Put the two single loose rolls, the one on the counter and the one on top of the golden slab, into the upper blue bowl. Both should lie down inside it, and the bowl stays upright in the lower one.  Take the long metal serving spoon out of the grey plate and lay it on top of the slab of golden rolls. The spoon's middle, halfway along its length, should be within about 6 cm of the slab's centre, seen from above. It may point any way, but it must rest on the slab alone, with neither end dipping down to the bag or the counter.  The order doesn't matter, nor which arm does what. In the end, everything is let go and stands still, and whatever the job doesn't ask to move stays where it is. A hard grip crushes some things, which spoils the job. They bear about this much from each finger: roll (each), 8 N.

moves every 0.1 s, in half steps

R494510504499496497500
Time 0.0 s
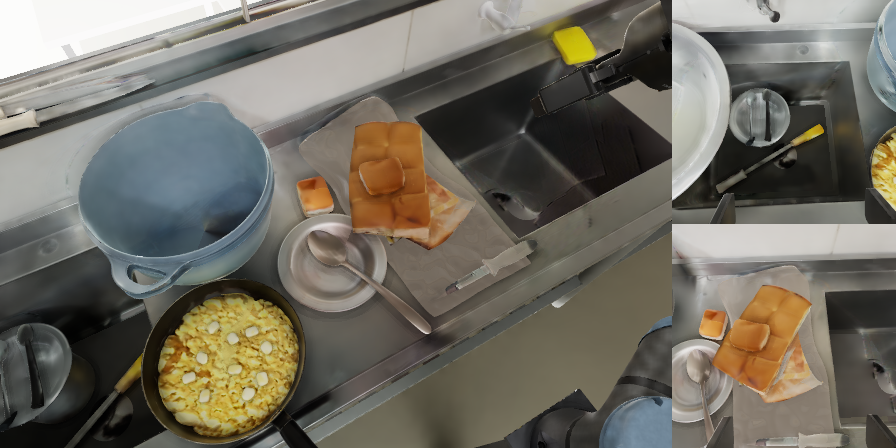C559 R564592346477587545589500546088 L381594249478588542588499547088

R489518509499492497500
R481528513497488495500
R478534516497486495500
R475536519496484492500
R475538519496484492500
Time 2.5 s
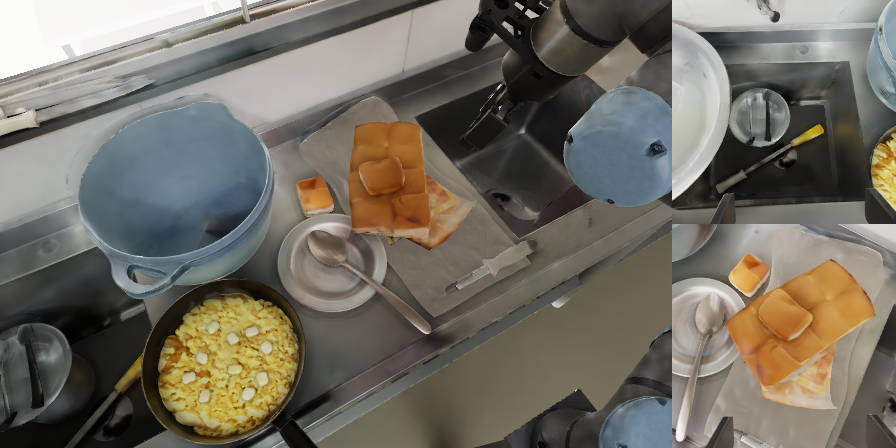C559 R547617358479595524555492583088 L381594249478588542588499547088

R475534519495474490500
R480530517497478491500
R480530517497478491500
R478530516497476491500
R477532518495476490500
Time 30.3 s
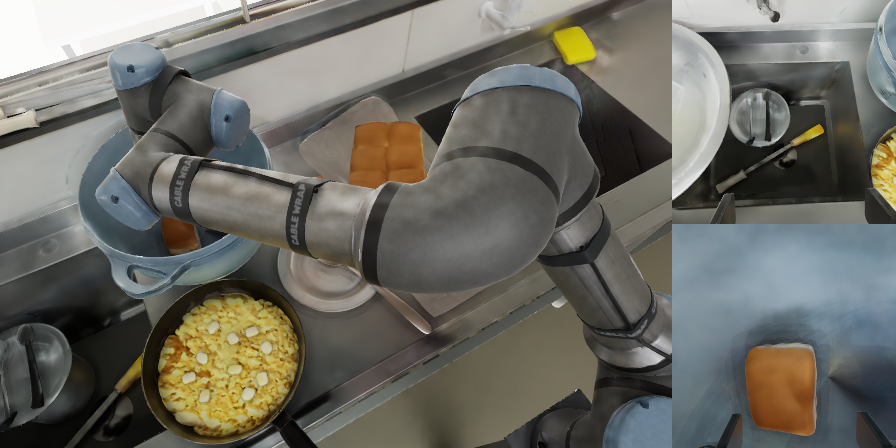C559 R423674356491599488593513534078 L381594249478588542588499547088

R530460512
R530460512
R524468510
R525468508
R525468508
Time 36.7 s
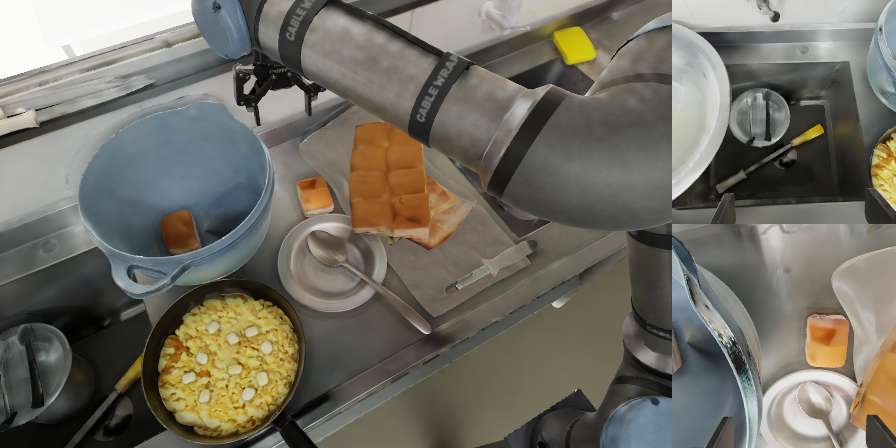C559 R474640382499598480594508533088 L381594249478588542588499547088

R536524525496500494500
R534524524496500494500
R532530523496500494500
R531532521497500495500
R525532519
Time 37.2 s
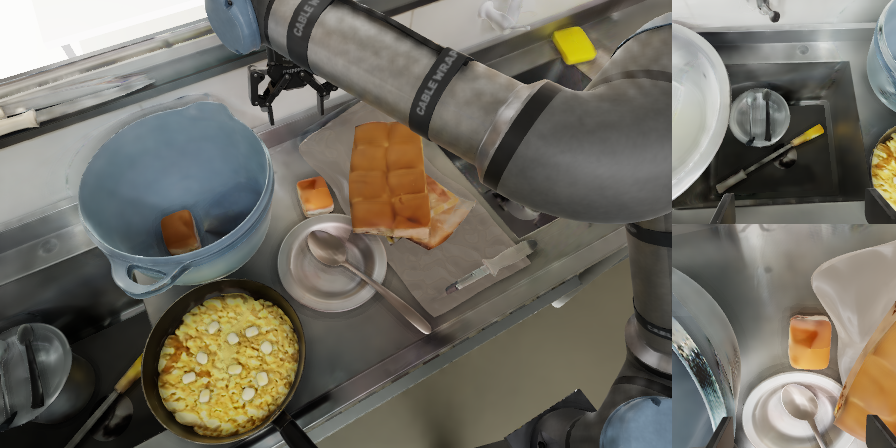C559 R479643385502597477594506533088 L381594249478588542588499547088

R524538516497500495500
R520542515496500494500
R521546513496500494500
R515540511496500494500
R514542509497498495500
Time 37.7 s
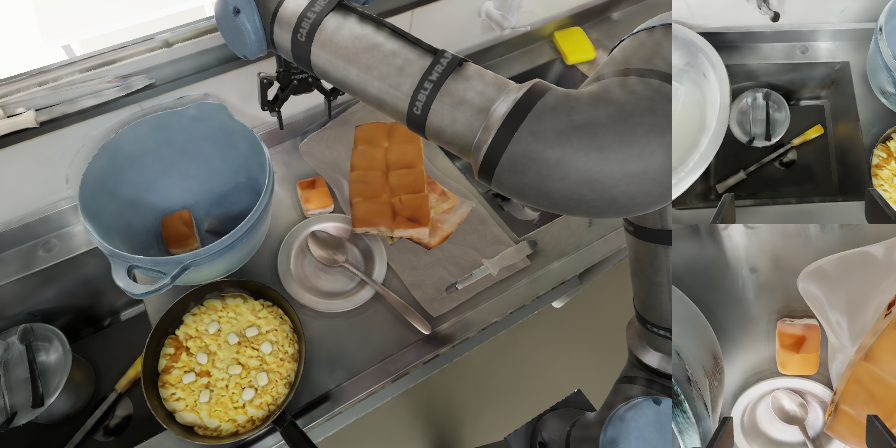C559 R483648387504597476594505533088 L381594249478588542588499547088

R510546508497498495500
R509550505497498495500
R508552507497500495500
R508554507496500494500
R507546504
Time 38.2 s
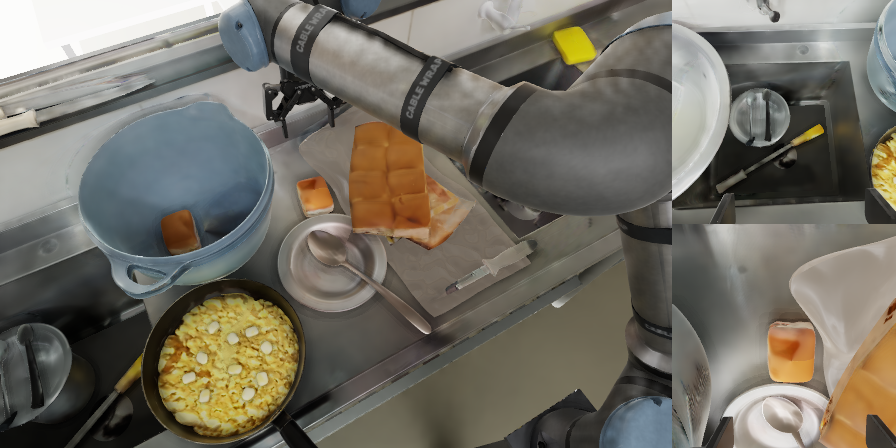C559 R484654388506596474594503533088 L381594249478588542588499547088

R503546503
R501546503
R500550500497500497500
R498552499
R498554499497500495500
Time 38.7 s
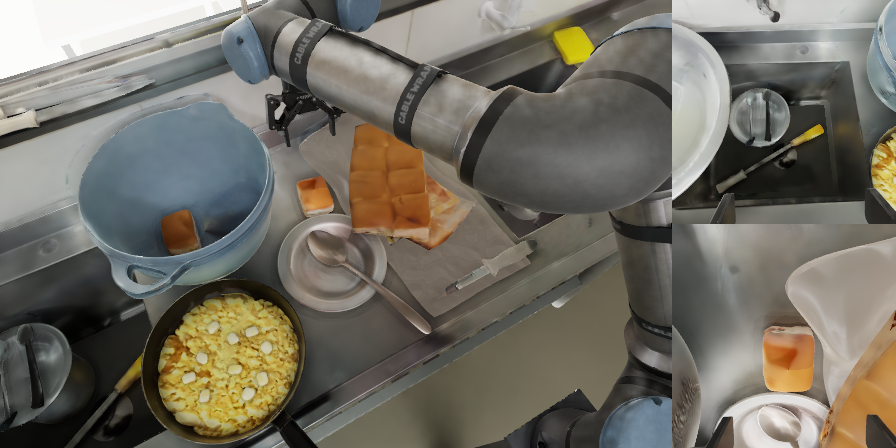C559 R484660388507596473594502533088 L381594249478588542588499547088

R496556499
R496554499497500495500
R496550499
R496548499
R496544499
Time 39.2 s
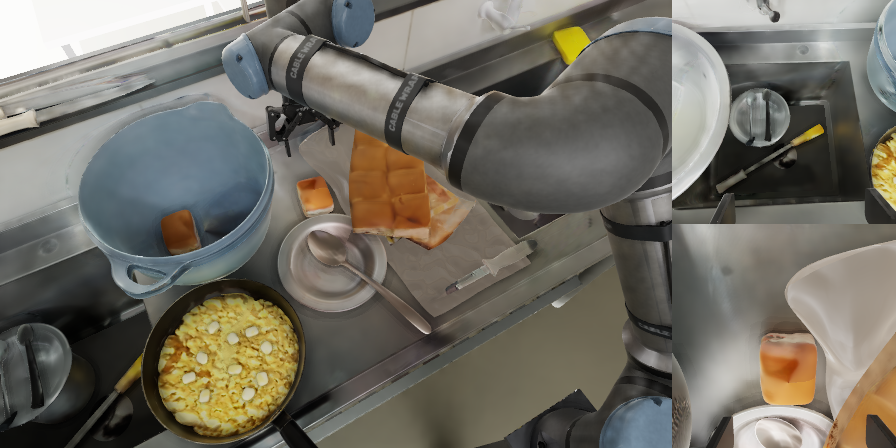C559 R484667388509596472594501533088 L381594249478588542588499547088

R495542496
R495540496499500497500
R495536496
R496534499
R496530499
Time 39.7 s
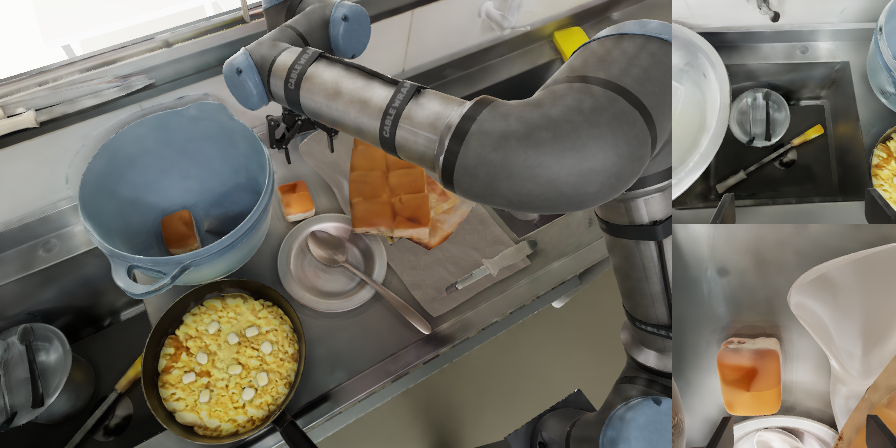C559 R484672388510595472594500533088 L381594249478588542588499547088

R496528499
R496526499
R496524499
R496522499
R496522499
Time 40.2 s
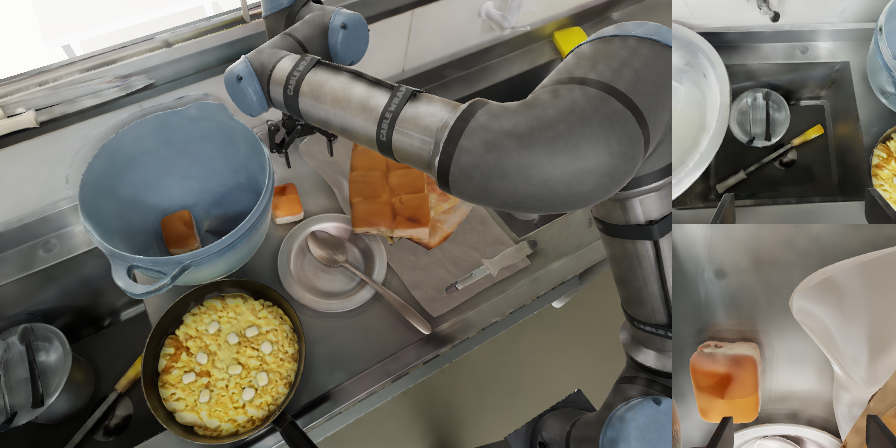C559 R483675388510595471594500533088 L381594249478588542588499547088

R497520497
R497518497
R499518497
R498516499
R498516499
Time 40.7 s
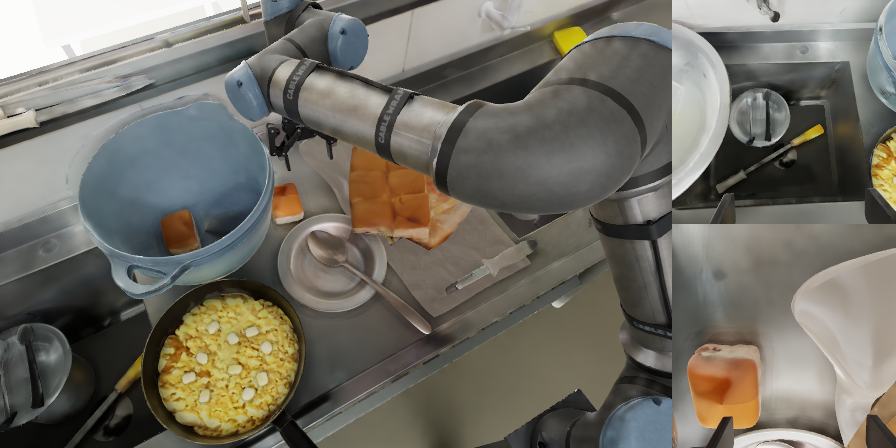C559 R483677387510595471594500533088 L381594249478588542588499547088

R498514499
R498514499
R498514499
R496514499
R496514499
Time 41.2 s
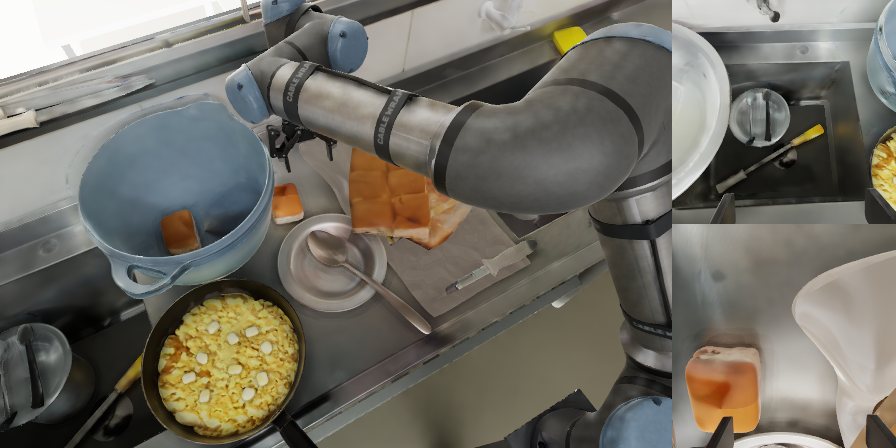C559 R483678387510595472594500533088 L381594249478588542588499547088

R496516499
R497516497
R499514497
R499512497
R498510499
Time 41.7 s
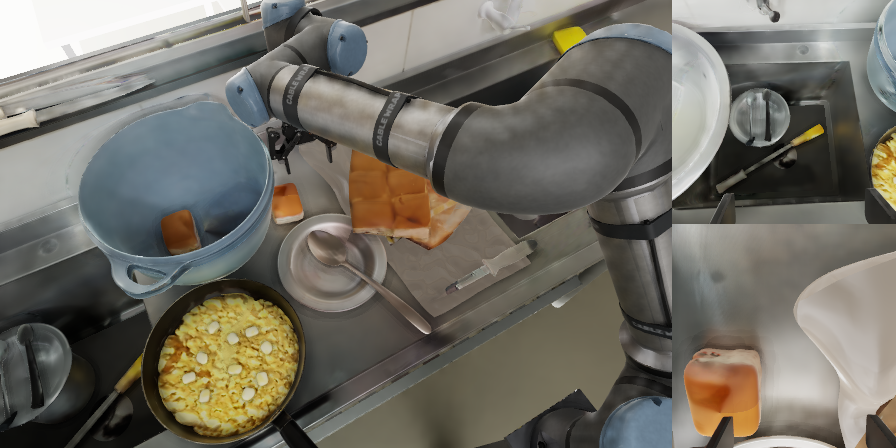C559 R483679387510595472594500533088 L381594249478588542588499547088

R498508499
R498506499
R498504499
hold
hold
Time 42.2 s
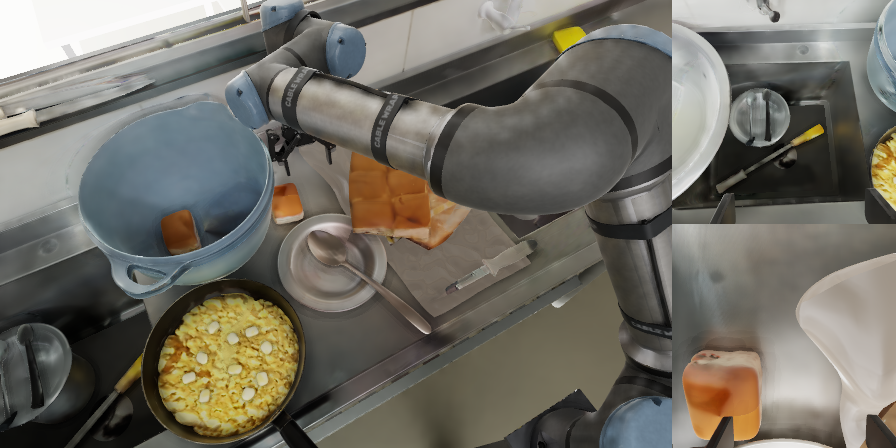C559 R483681387510595471594500533088 L381594249478588542588499547088

hold
hold
hold
R503496490500504506460
R505496478499508515460
R507496466499514521460
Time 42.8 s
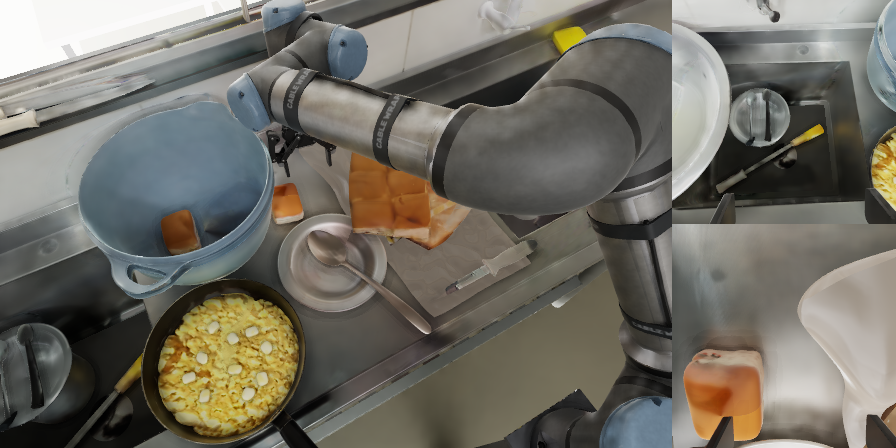C559 R483681386508595471595502532083 L381594249478588542588499547088

R509492465499514523490
R509492461499518527460
R507492458500522532460
R507494460500522532460
R504494457499524535460
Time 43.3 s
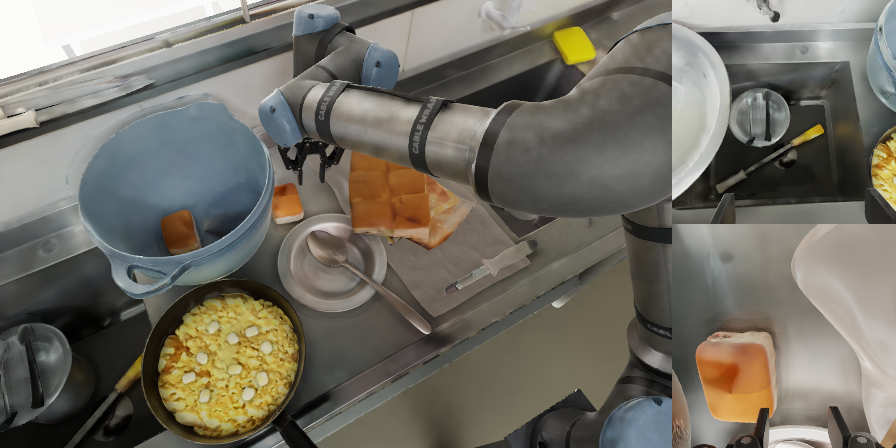C559 R483680380491595471596516523037 L381594249478588542588499547088

R502494454500526540460
R500494460499522535470
R499496460500524538486
R495496458500526540493
R495496465500522534495
